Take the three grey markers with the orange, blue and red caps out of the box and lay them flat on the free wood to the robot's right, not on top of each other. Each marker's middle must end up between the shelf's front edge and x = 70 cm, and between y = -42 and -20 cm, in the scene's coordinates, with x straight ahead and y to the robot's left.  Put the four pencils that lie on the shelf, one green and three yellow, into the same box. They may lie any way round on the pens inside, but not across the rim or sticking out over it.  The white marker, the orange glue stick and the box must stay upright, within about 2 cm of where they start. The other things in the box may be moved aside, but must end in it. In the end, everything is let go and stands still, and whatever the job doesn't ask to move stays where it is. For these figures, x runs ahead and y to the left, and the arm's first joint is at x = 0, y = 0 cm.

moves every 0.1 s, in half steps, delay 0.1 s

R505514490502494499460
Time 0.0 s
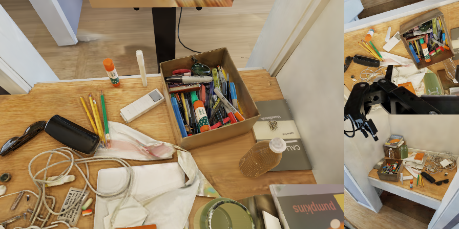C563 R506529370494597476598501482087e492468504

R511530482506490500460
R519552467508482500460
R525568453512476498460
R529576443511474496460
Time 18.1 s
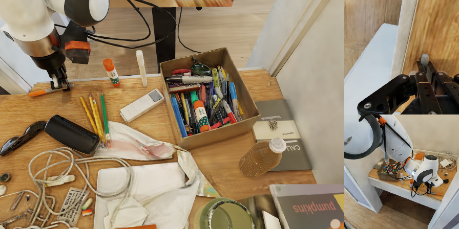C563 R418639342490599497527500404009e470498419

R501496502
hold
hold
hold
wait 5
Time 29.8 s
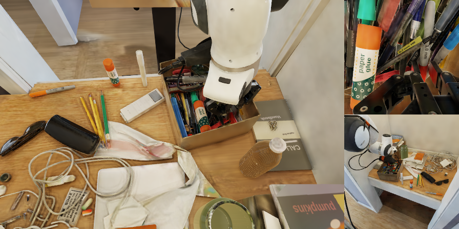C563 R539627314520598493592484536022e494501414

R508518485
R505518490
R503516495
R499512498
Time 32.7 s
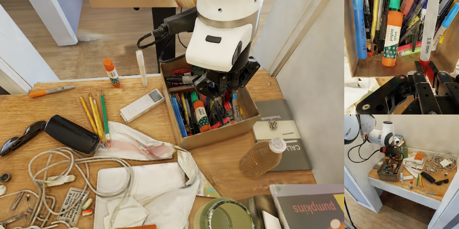C563 R529604311518598489593486535014e490490422

R504474532505496494490
R503472530505498494490
R501474525
R500480519
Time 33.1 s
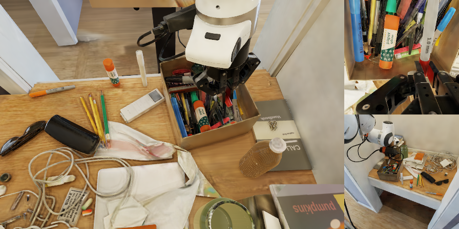C563 R530603313520597491592484536014e490489423

R499488511
R499498504
hold
R501506496
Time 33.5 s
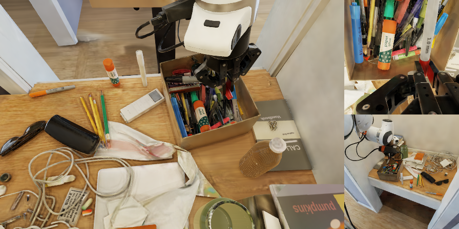C563 R530600316521597492592483536014e490487426

R501504496
R502504493
R502504493
R502504493
R502504493
R502504493
R502504493
R502502493
R502502493
R502500493
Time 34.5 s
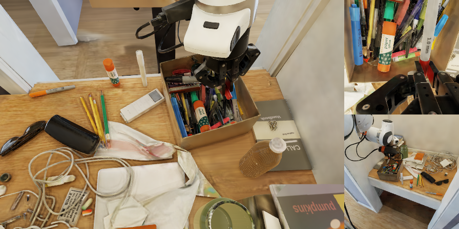C563 R529601316521597492592483536014e489487426

R502500493
R501500496
hold
hold
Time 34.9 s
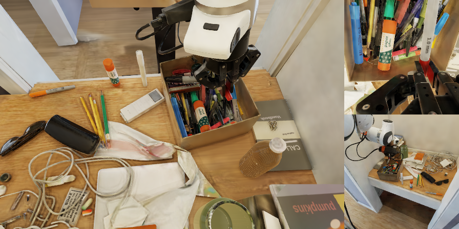C563 R530601315521597492592483536014e489487425

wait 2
R481498500499506502490
R463494501499514504490
R436492503500524506490
R414488508500532508490
R401482512501536510490
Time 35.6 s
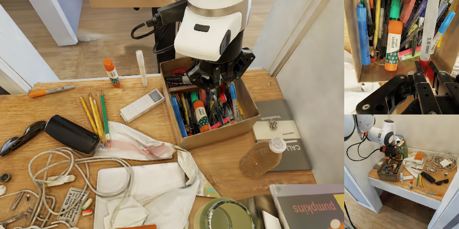C563 R525601314520598491594484530014e489487425

R397478519501538510490
R397476525501538510490
R398478527500538513490
R398478529500538513490
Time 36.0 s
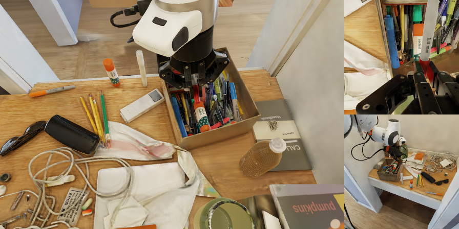C563 R511600313515598489598486513014e487485427

R398480529500540513490
R398480529500540513490
R396482530500538515490
R398486529500538515490
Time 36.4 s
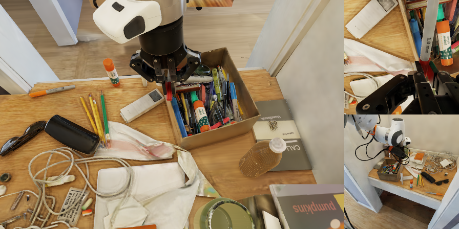C563 R497598314509599487599490494014e486483430

R398490529502538512490
R400494529502538512490
R399498527502538512490
R399504527502536512490
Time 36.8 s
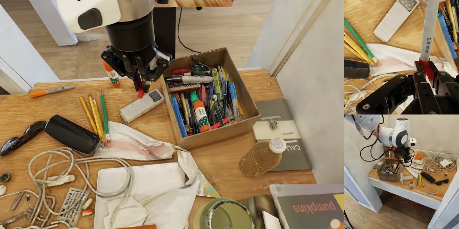C563 R484597314504599486597493478014e484482431

R401510526500536513490
R403518526500536513490
R406524523502536512490
R408532520502534512490
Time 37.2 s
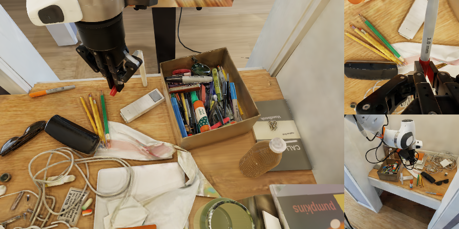C563 R468599316496599487591498459014e482483431

R409536516502534512490
R407540512499534511490
R408540507499534511490
R408538505500534513490
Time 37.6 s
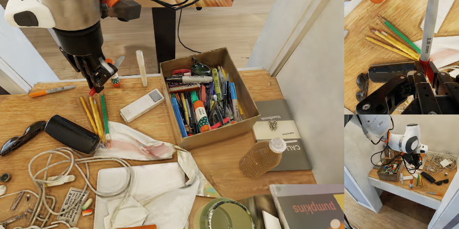C563 R455604319491599489583501444014e481485429

R407536504502534512490
R406536502502534512490
R406536500502532512490
R403538498502532512490
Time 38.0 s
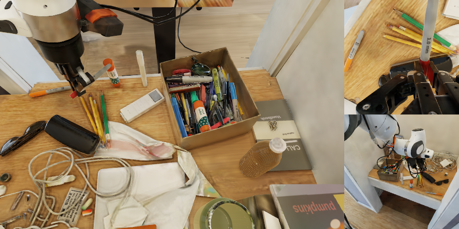C563 R442610320486599491572504431014e479488425

R401538499502534512490
R401538499502534512490
R402538501502534512490
R404536500502534512490
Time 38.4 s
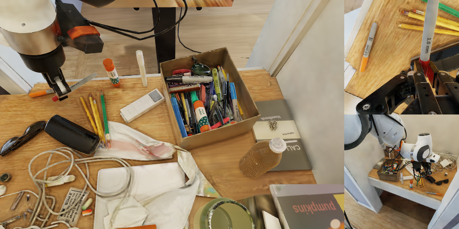C563 R429616321481598494560507420014e476493421

R404536502502534512490
R406536502501534510490
R407536504503534510490
R409540503503534510490
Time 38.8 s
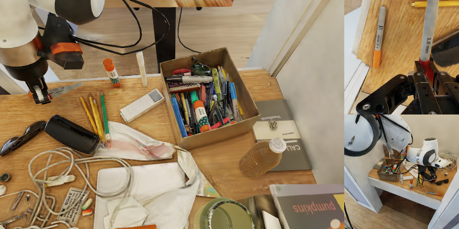C563 R415621321476597497546509412014e473500416

R416542505505532509490
R438532502504524505490
R456536501503520503490
R469534501503516503490
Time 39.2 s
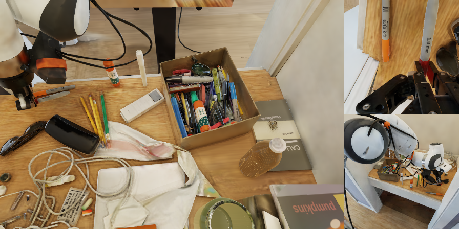C563 R405627322473596500535510407014e470506413

R474534504505514503490
R478530505504514501490
R483526505504510501490
R487520504504508501490
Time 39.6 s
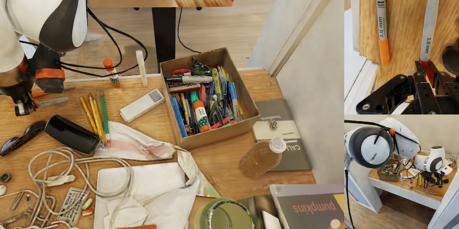C563 R401633321472596502530511405014e469512410

R491518505502508501490
R494516506502508501490
R495514506502506499490
R495516506
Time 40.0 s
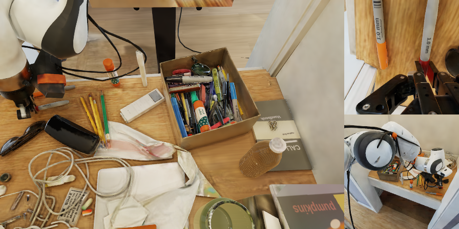C563 R400636321472596503529511405014e468515409

R495510504
R495506504
R495502504
R495500504
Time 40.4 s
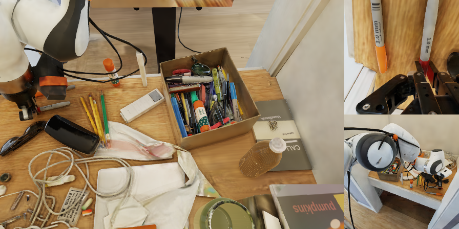C563 R400638321472596503529512405014e468516409

R495498504
R495498504
R495498504
R497500505
R499500504
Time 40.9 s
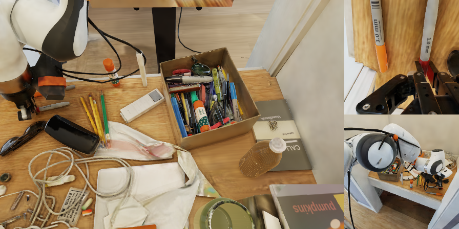C563 R399638321472596503528511405014e468516409

hold
hold
hold
hold
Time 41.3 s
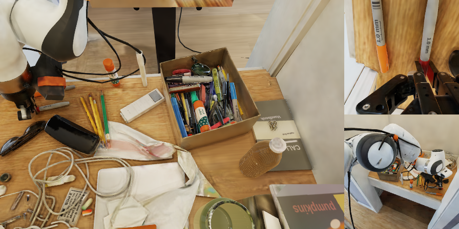C563 R399638322472596504527512404014e468516409

R500498500502500501514
R500500500501500502508
R500500500501500502508
hold
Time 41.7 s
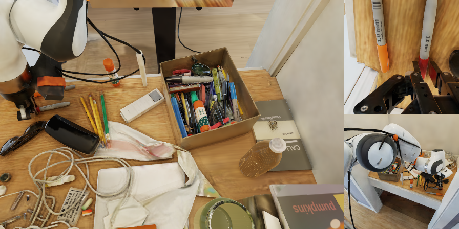C563 R399638322472596504527512404021e468516409

hold
hold
hold
hold
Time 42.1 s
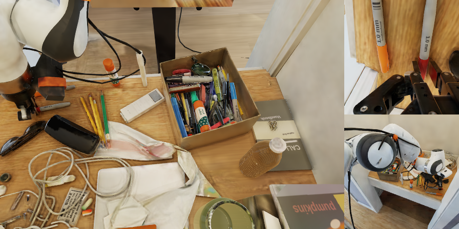C563 R399638322472596505527512404021e468516409

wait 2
R502480499
R504460499
R521438500499494496500
R540420502500490492500
R567422507500482487500
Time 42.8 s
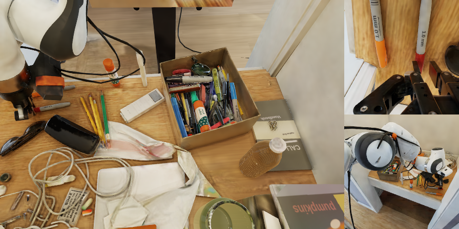C563 R399634320471596503527512404021e469515409

R588432513501476483500
R603448516502472480500
R609458521502470479500
R611462520502468479500
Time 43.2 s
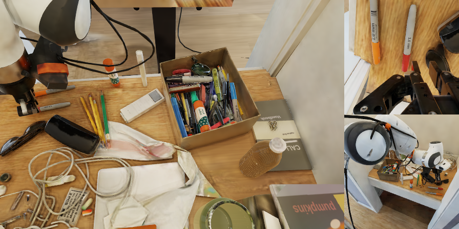C563 R409626318476597500537509408021e471507412

R611462520500468479500
R608460519499468477500
R608458517497468478500
R606456518497468478500
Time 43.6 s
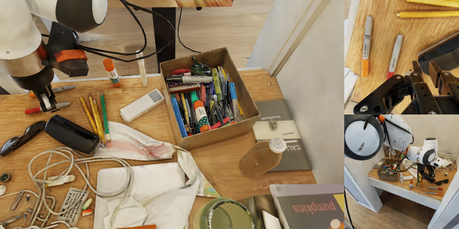C563 R422623317483598498549507413021e473502415

R604456518497468478500
R601456517498468480500
R600456517498470480500
R600456517498470480500
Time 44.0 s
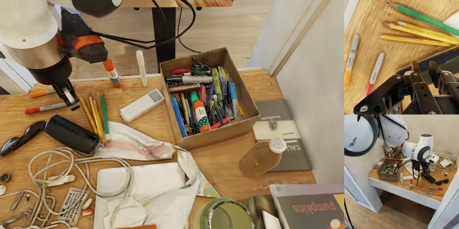C563 R439618316493600495563501422021e474496419

R600456517498468480500
R600456517498468480500
R598456518498468480500
R597456516498468480500
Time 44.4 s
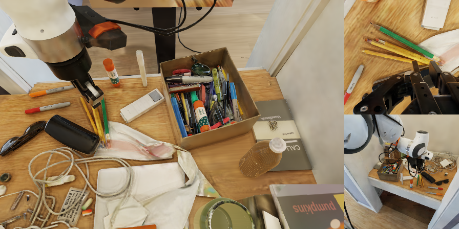C563 R453614316502600494573494431021e475493421

R595456517498468480500
R595456515498468480500
R595458515498468480500
R594460513496470480500
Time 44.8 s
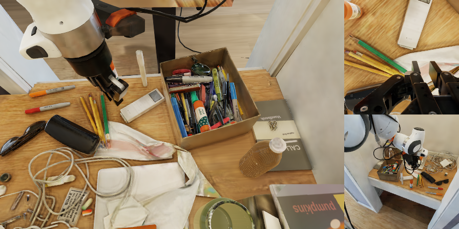C563 R468611315512599495581487443021e476491423

R594462513497470482500
R594466513497468482500
R593468511497468482500
R595472509496468480500
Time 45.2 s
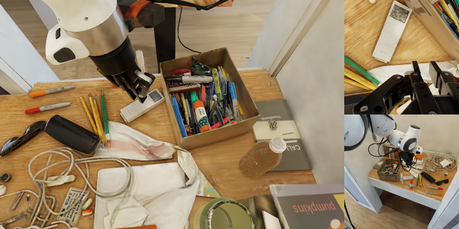C563 R482608315521598496587480455021e477490424

R592476505496470480500
R591482503497470482500
R592490499497472482500
R592498493497474482500
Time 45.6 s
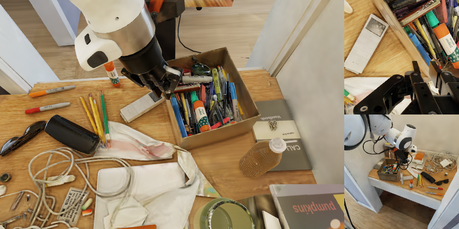C563 R497606316529596499590473467021e479490423

R593506490497474482500
R592510486497476484500
R594512486497476484500
R593514484495476485500
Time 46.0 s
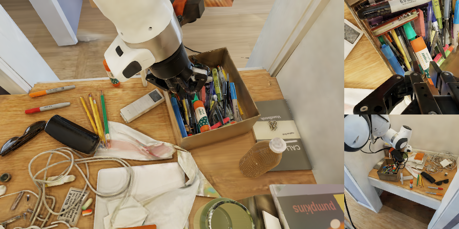C563 R511608316535594503592467478021e480492421

R590512485495478485500
R567506486496482487500
R556504485496486489500
R548500485496488489500
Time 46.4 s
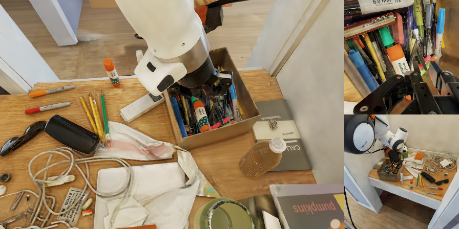C563 R523611316539592506591462486021e482496417

R544498486497488490500
R540496488497488490500
R534494488497490490500
R528492489496492493500
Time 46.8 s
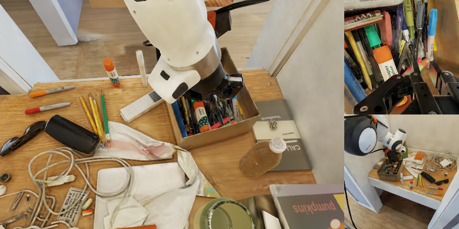C563 R529613315541591507591459490021e483499415

R524492490496492493500
R524492490496492493500
R524492490498492492500
R524492490498492492500
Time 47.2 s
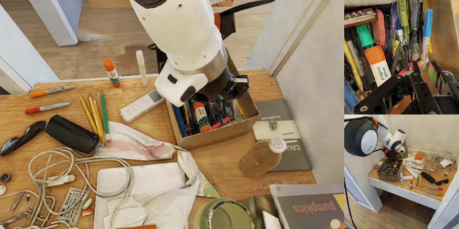C563 R532614315542590508590458492021e483500414

R520492490498494492500
R514490491496494495500
R510488493496496495500
R508486491496496495500
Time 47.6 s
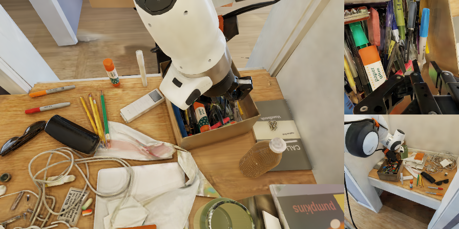C563 R534615315543590509590457494021e484501414

R506486492496496495500
R506486492496496495500
R505488494
R501492498
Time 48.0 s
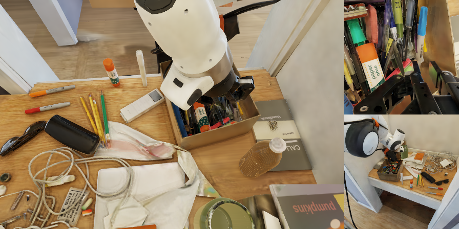C563 R535614314544589508590456495021e484501414

hold
hold
hold
hold
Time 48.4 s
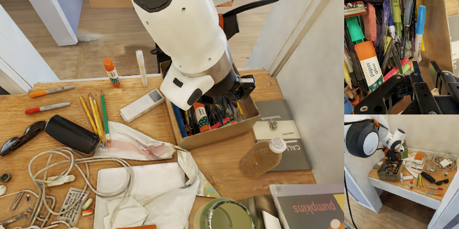C563 R535613314545589508589455496021e483501413

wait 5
R511520503
R523540506501498502500
R531556507501496502500
R535562504
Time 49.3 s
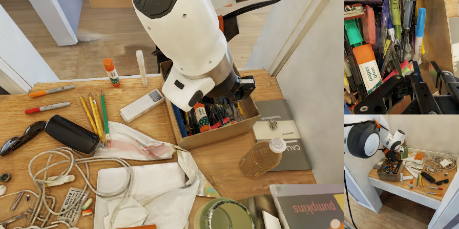C563 R536614314546589509589455496021e483502413

R524548495
R517540488494498502500
R510532486495498504500
R508526485493500504500
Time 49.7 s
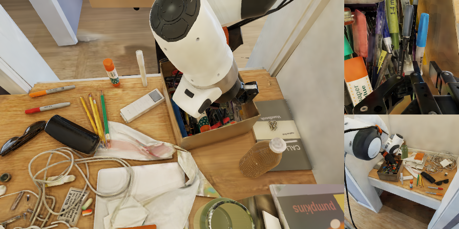C563 R541622317546588512589454497021e485506411

R508524485493500504500
R507522488493500504500
R507520488493500504500
R507520488495500504500
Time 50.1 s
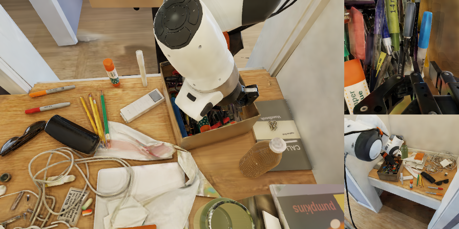C563 R542625317546588512589454497021e485508410

R507520488495500504500
R507520488495500504500
R507520488494500506500
R507520488494500506500
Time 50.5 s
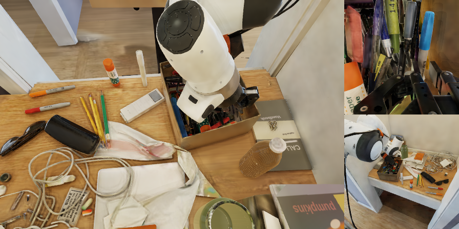C563 R543626317547588512588453497021e485509409

R505520488494500506500
R503518489494500506500
R501518489494500506500
R501516489495500506500
R501516489495500506500
R501516489495500506500
R501516491495500506500
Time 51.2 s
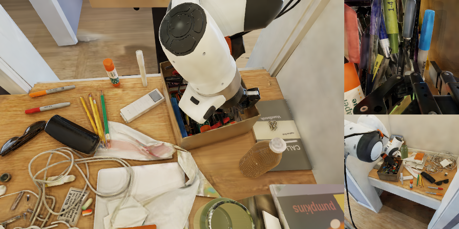C563 R544627317547588512588453497021e486510409

R500516492495500506500
R501516496497500505500
R499514498
R500514500
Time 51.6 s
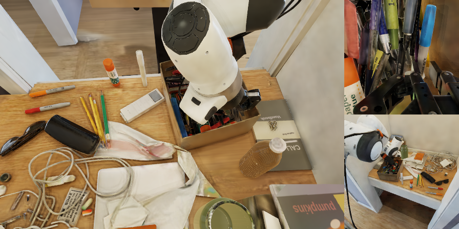C563 R544628316546588510589454499021e486510408

R501514502
R501514502501502502478
R501514502501502502478
R501514504501502502481
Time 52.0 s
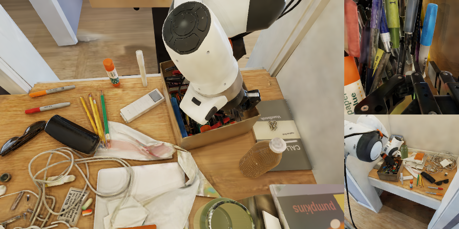C563 R543628315545589510589455499014e487510408

R506512505500502500490
R506512505500502500490
R506512505500502500490
R502502508
R499490511
R496476514
R491462517
R484440522
R476420524
R466398525
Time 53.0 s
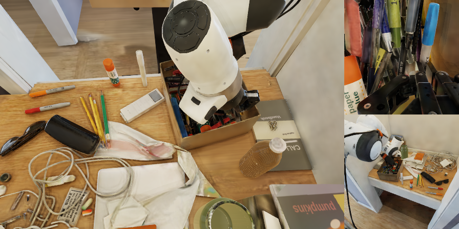C563 R543627315545589509589455499010e486509409

R459384529
R456376532
R455374537
R460386541506502498490
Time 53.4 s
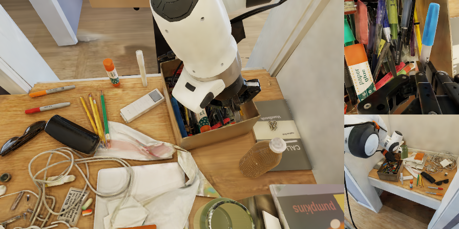C563 R539615314544590507590456500010e485502413

R465400544508502498490
R478428542508502498490
R487450540508502498490
R492466536508502498490
